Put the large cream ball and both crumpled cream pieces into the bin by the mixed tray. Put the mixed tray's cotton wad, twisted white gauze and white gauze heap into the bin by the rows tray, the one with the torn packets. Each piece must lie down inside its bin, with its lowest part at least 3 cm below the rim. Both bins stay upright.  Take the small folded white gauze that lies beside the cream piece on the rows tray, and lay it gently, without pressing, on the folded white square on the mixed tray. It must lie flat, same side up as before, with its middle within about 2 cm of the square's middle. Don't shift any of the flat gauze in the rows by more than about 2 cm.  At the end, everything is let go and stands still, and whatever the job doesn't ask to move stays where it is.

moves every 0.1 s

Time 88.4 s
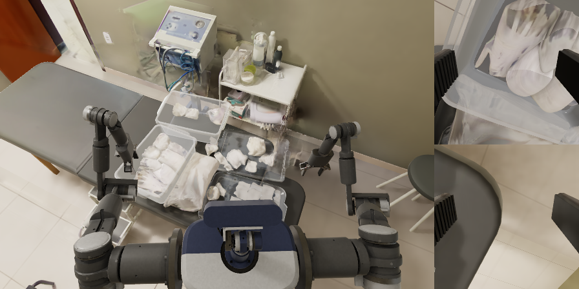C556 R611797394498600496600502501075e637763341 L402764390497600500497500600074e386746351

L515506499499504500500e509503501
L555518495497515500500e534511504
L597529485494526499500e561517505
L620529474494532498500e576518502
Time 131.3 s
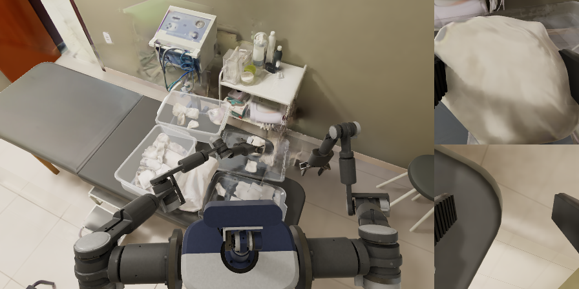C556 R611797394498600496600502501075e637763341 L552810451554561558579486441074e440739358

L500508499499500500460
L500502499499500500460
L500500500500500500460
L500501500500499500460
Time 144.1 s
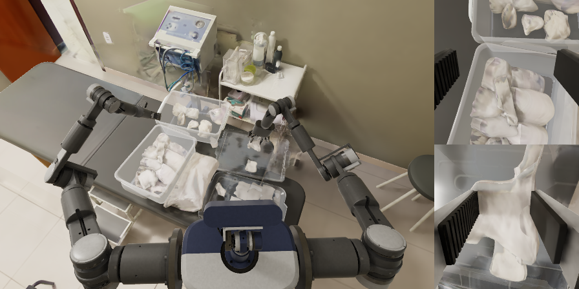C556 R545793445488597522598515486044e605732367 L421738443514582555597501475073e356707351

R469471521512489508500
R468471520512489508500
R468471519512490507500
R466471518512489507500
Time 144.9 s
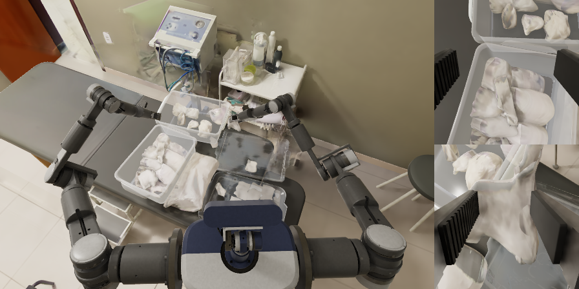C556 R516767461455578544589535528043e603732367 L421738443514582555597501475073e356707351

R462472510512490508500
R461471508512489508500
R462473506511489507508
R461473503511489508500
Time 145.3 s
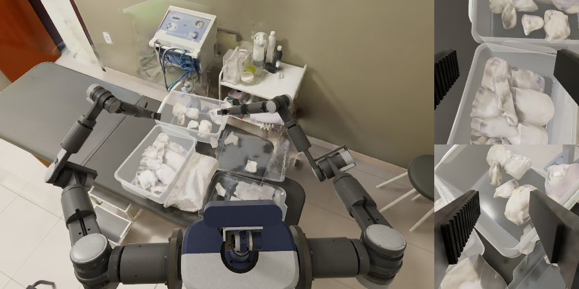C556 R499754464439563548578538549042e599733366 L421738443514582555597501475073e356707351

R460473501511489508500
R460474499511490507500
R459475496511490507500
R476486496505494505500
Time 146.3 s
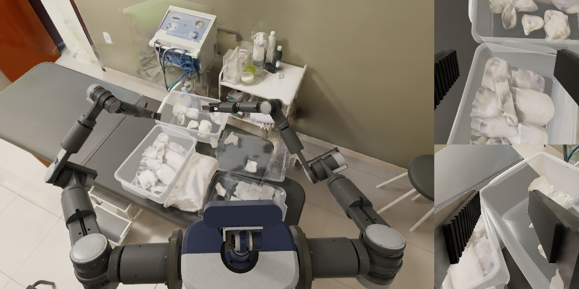C556 R482743463425547546565537567041e592735365 L421738443514582555597501475073e356707351

R473523486502496496500e490502497
R449543471503492494500e481504494
R433558456506489492500e474505491
R429567447508488490500e471506489
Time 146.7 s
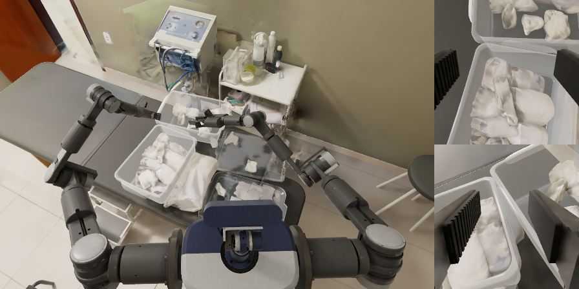C556 R461762450425551542560526576041e585736362 L421738443514582555597501475073e356707351

R432570442509486489500e468504487
R440566442510486489500e469503487
R451555449510489491500e473502488
R465541460509491493500e479501490
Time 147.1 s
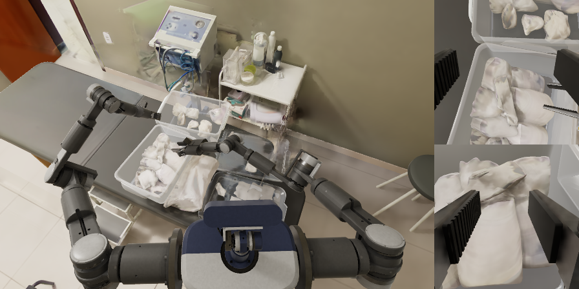C556 R439787429426556537548506588041e574738357 L421738443514582555597501475073e356707351

R479523475506494495500e487500494
R492508490502498498500e494500497
R497501497
hold
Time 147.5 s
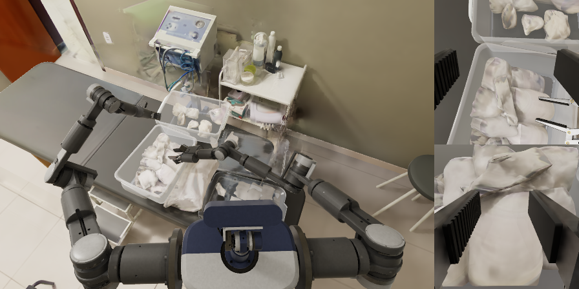C556 R436792424426557536544501590041e571738355 L421738443514582555597501475073e356707351

hold
hold
R500500500500500500525
R500499500500500500525
R500500500500500500518
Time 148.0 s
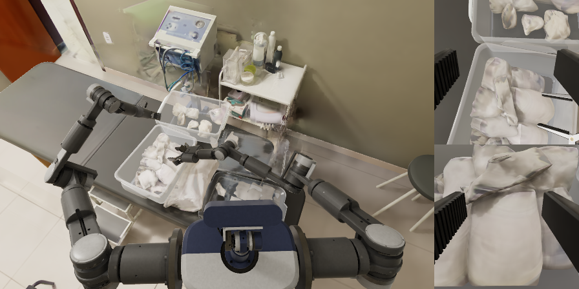C556 R436792424426557536545501590063e572738356 L421738443514582555597501475073e356707351

hold
hold
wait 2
R510485493500501499500
R520469486499502498500
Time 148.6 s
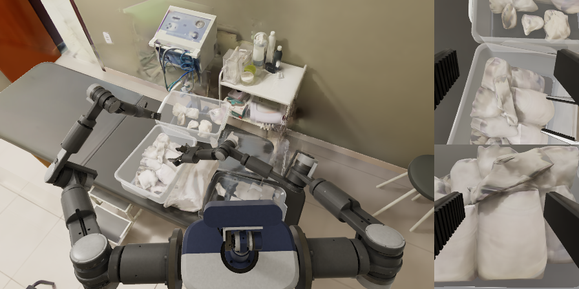C556 R438788421427558536546503589065e575737357 L421738443514582555597501475073e356707351

R526465484499505494500
R531468484497509491500
R529467482498509491500
R528468480497510491500
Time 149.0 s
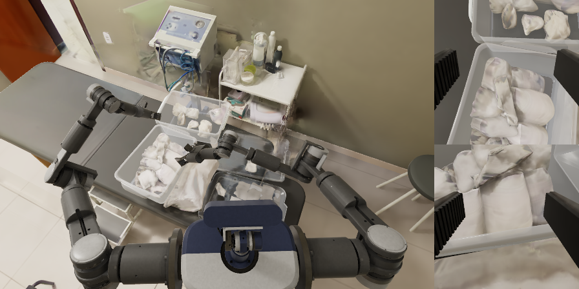C556 R452776413441569542559501581065e581729364 L421738443514582555597501475073e356707351

R530469480497510490500
R529469479497510491500
R528470480497510491500
R528471479497510490500
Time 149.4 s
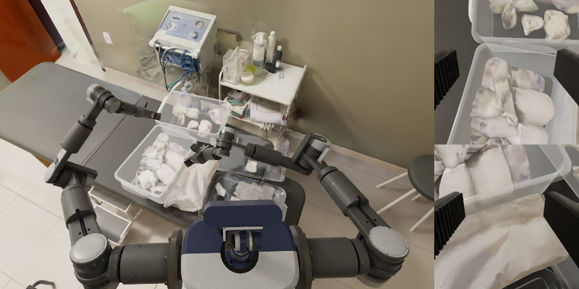C556 R466765405460580546571495570065e579718367 L421738443514582555597501475073e356707351

R513481488499505495500
R500492497e500490502
Re503495502
R501499502
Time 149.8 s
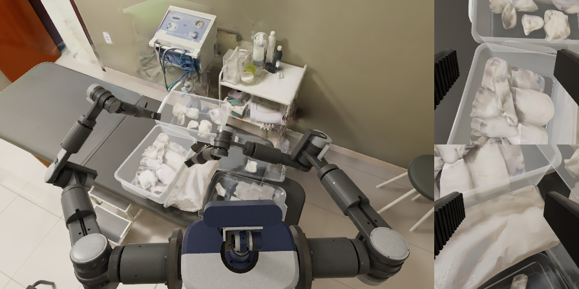C556 R468761402463581546572494569065e577713367 L421738443514582555597501475073e356707351

hold
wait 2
R502503502499501500500e501501500
R506511509499506501500e502502500
R513521517499511501500e503503500
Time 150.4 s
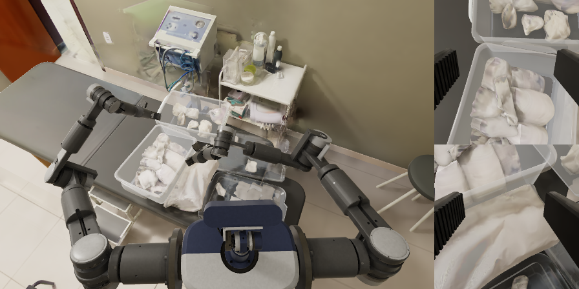C556 R469764405465581548577495564065e578713367 L421738443514582555597501475073e356707351

R520531524499515500500e503504500
R527539531500520501500e503505500
R533543535501522501500e504506500
R540545538502523501500e505507500
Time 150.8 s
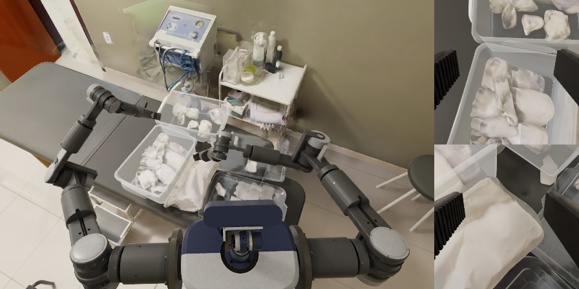C556 R481780420479580557593498537065e580715367 L421738443514582555597501475073e356707351

R545545540504524502500e505507500
R549542541506524502500e506507500
R551538541507522502500e505507500
R550533538508520503500e506507500
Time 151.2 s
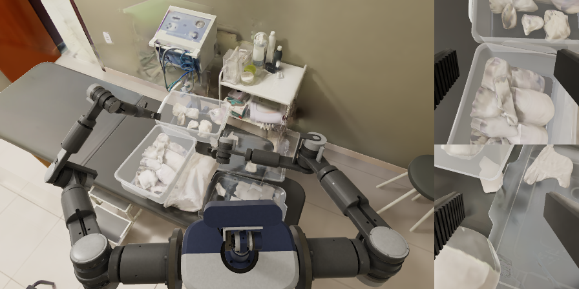C556 R501796438497573568600502502065e582718367 L421738443514582555597501475073e356707351

R548527535508518503500e506506500
R544521531508515503500e505505500
R537515525507512503500e504504500
R528510518506508501500e503503500
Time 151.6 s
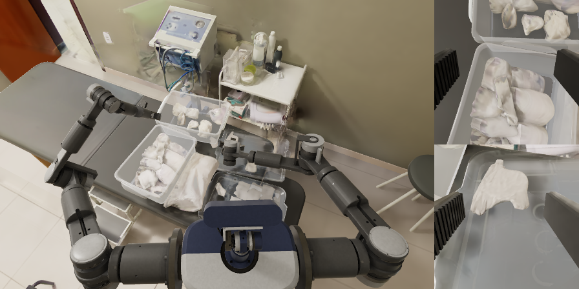C556 R518804451509565575598508481065e584720367 L421738443514582555597501475073e356707351

R515505510503504500500e501502500
R505503503e500501500
hold
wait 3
R498502504500500500510
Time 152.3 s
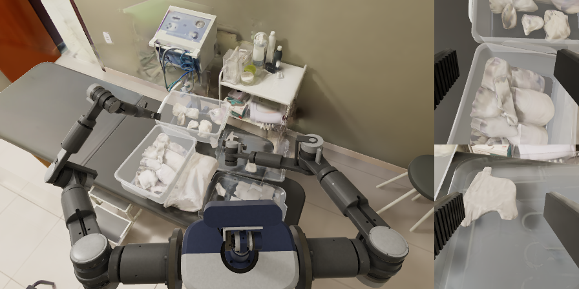C556 R521805453511564576597508479066e584721367 L421738443514582555597501475073e356707351

R497505507500500500510
R495505506500500500508
R496505505
R496504505e497511495
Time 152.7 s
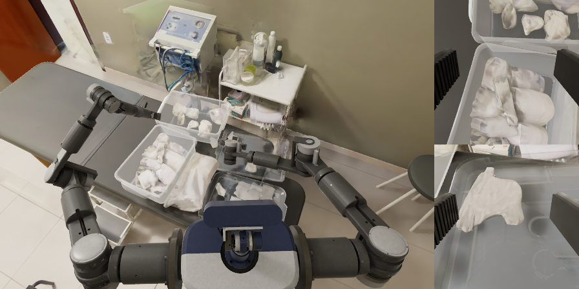C556 R519807456511563577597508479073e581722366 L421738443514582555597501475073e356707351

R497503505e498513495
R498506502
R499505503
R498503503
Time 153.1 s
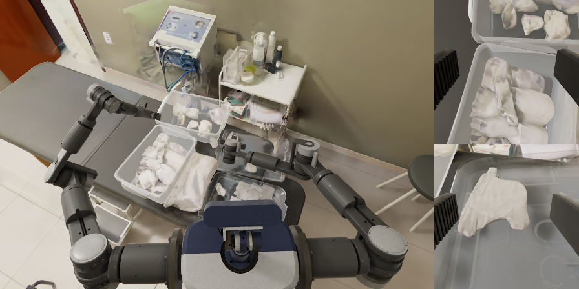C556 R519809458511564576597508479073e580725364 L421738443514582555597501475073e356707351

R498502502
R499502503
R500502503e500509497
R500502502e501510496
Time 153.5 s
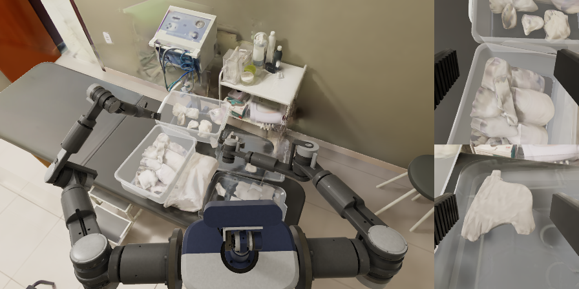C556 R518809459511563577598508479073e579727363 L421738443514582555597501475073e356707351

R500504501
R500503501
R500501502
R500501502
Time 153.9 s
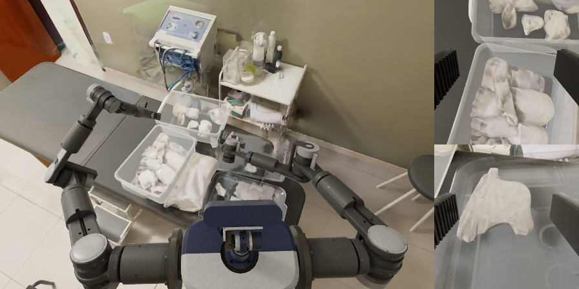C556 R518810460511564576597508479073e579728363 L421738443514582555597501475073e356707351

R499501502
R499501502e500508497
R500501502e501510496
R499503500
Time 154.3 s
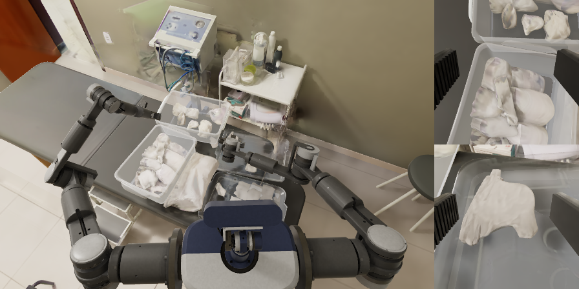C556 R518810461511564576597508479073e578730362 L421738443514582555597501475073e356707351

R500503501
R500502502
R500501502
R500501501
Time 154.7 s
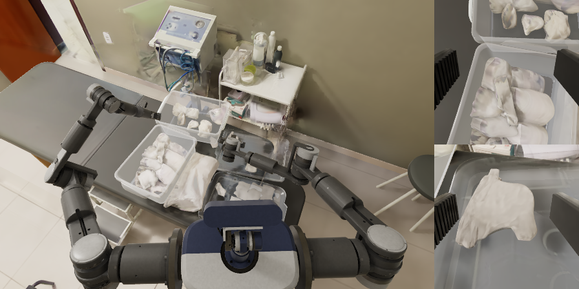C556 R518811462511564576597508479073e578731361 L421738443514582555597501475073e356707351

hold
Re501505498
Re501505498
R499501499
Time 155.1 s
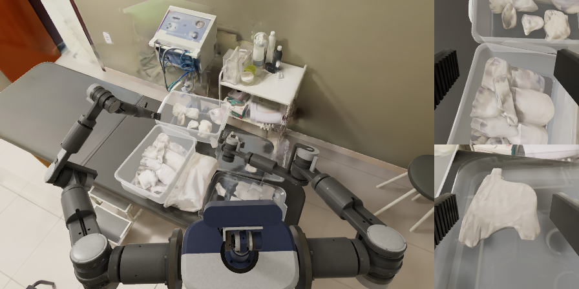C556 R517811461511564576597509479073e577732361 L421738443514582555597501475073e356707351

hold
hold
hold
hold
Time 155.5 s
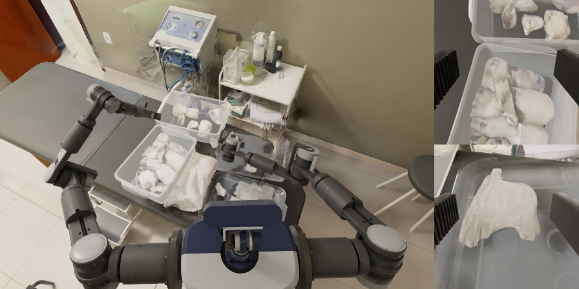C556 R517811462511564576597509479073e577732361 L421738443514582555597501475073e356707351

hold
hold
R500501500
R500501501
R500501502
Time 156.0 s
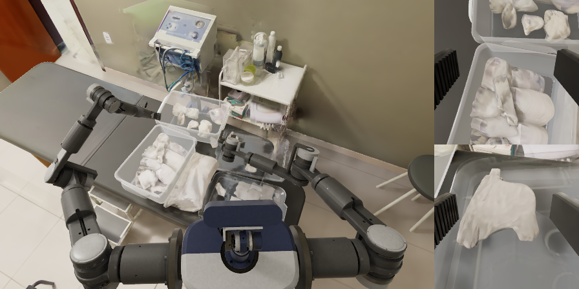C556 R518811462511564576597508479073e577732361 L421738443514582555597501475073e356707351

R500502502
R500502502
R500501502500501499500
R499501502e493505495
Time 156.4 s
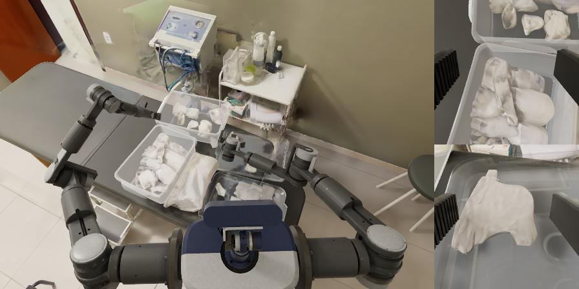C556 R519812463513563576597507478073e576732360 L421738443514582555597501475073e356707351

R497501502e495507495
R499504500
R500503501
R500501502
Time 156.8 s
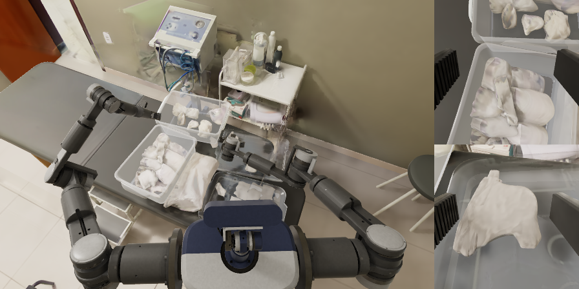C556 R518813464513564576597507478073e574733359 L421738443514582555597501475073e356707351

R500501502500500499500
R499501502
R498501501
R499501502
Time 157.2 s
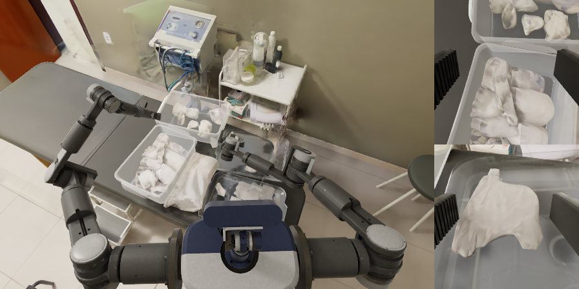C556 R518814464513564576597507478073e573733358 L421738443514582555597501475073e356707351

R500501503500500499500
R500501502e493504495
R499501501e494505495
R499504500499501500500
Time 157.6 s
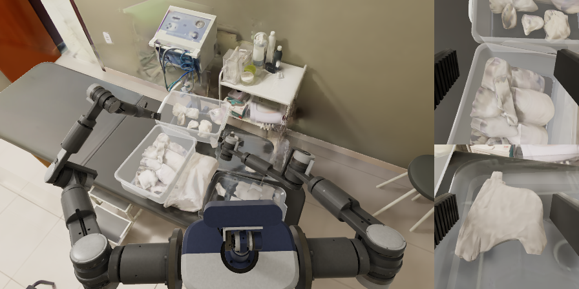C556 R518814465514564576597505478073e571734357 L421738443514582555597501475073e356707351

R500503501
R499501502
R499501502
R500501502
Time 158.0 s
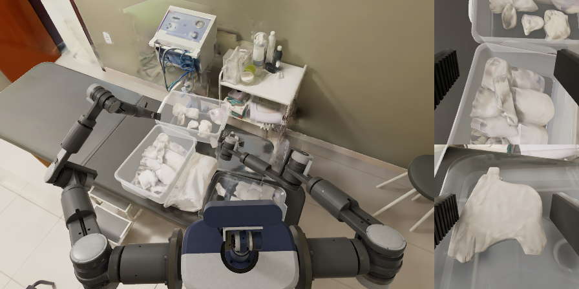C556 R518815465515564575597505477073e568733356 L421738443514582555597501475073e356707351

R499501502500500499500
R499501502e491501495
R498500502e492503495
R499503500
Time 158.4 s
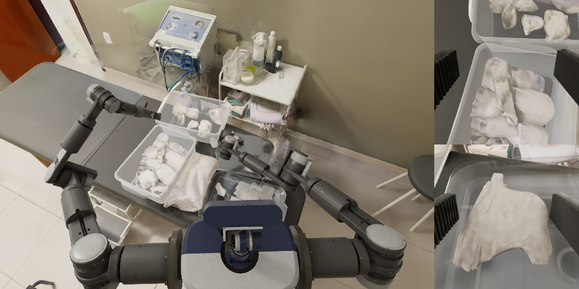C556 R518814467515563576597504477073e566733355 L421738443514582555597501475073e356707351

R500503500
R500502501
R500502501e494507494
R500503501e494509493
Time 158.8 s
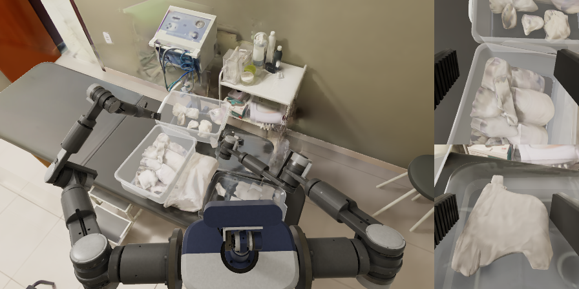C556 R518815468515563576597504478073e565734354 L421738443514582555597501475073e356707351

R500506499
R500505499
R500502500
R500502500e495508494
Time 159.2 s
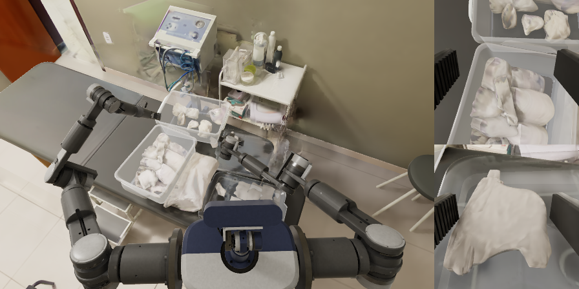C556 R518816468515563576597503478073e564735353 L421738443514582555597501475073e356707351

R500502500e494510492
R498507497
R499505499
R500503499
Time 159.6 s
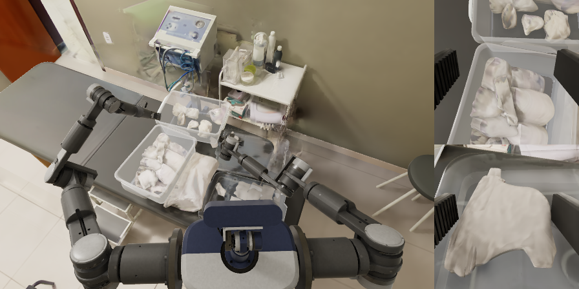C556 R518817468515563576597503478073e563738352 L421738443514582555597501475073e356707351

R500500500
R500500500
hold
hold
R500499500500500500495
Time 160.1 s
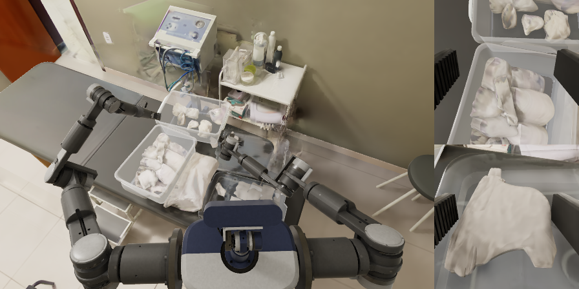C556 R518817468515563576597503478073e563738352 L421738443514582555597501475073e356707351

R500497500500500500495
R500497500500500500495
R500497500500500500492
R500498500500500500492
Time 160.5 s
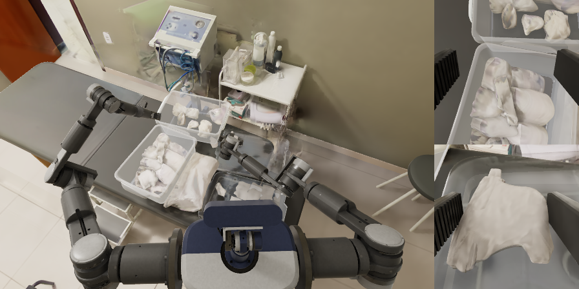C556 R517816468515564576597505477064e564738352 L421738443514582555597501475073e356707351

R500500500500500500492
R500501500500500500492
R500500500500500500492
R500500500500500500492
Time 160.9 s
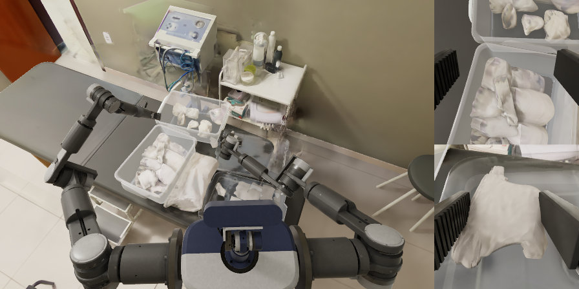C556 R518816468515564576597504477055e564738352 L421738443514582555597501475073e356707351

R500500500500500500492
R500500500500500500495
R500500500500500500492
R500500500500500500495
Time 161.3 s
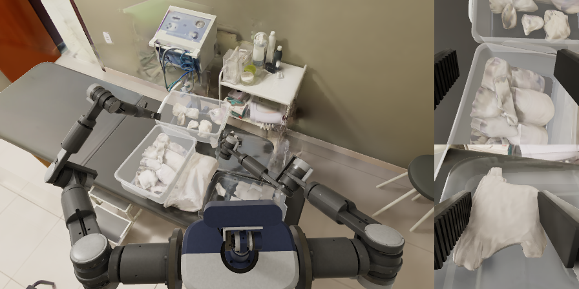C556 R518816468515564576597504477054e564738352 L421738443514582555597501475073e356707351

R500500500500500500495
R500500500500500500506
hold
R502488493
R504476487
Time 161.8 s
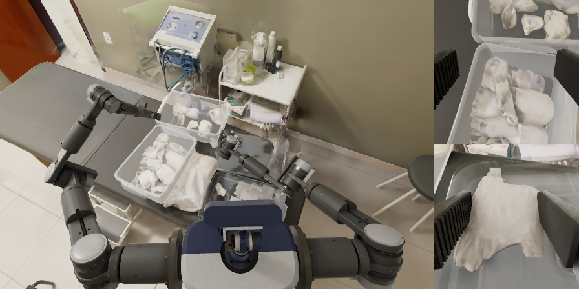C556 R518812465515564575597504477053e568741352 L421738443514582555597501475073e356707351

R508468479
R510463472
R506478484
R502494498
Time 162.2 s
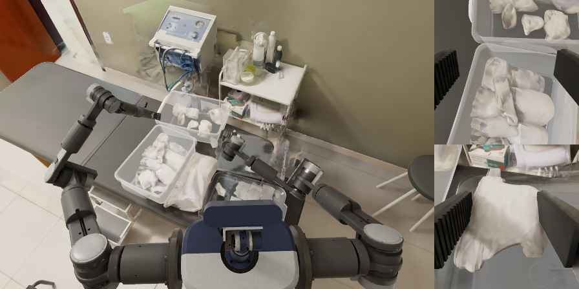C556 R520801458515564576597505477053e579747353 L421738443514582555597501475073e356707351

hold
hold
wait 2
R499480488500497499500
R498461476500495499500
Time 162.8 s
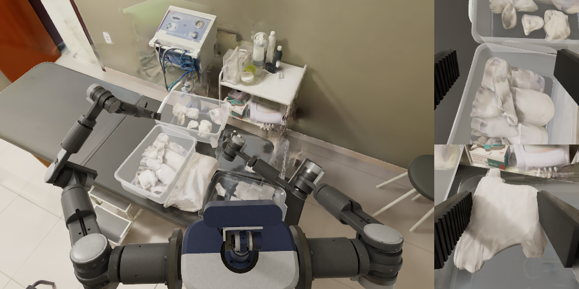C556 R520796454514564576598503480053e581747354 L421738443514582555597501475073e356707351

R486453478501489499500
R478455481500485497500
R470457488500484497500e507477516
R463458493500484498500e499472517
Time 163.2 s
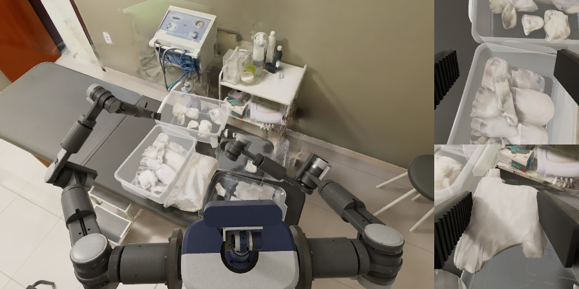C556 R510779445499565576600499502053e585743358 L421738443514582555597501475073e356707351

R459458498501484497500
R457462499500485497500
R454464499499485498500
R453465501500484498500
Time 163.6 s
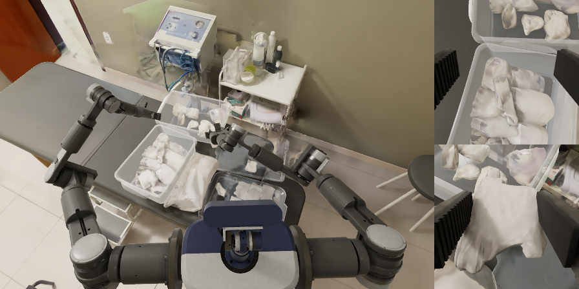C556 R491765444484566573596494526052e580732362 L421738443514582555597501475073e356707351

R452465502500484498500e483463510
R454466502500485498500e482459508
R454465504500484497500
R453466504500484497500
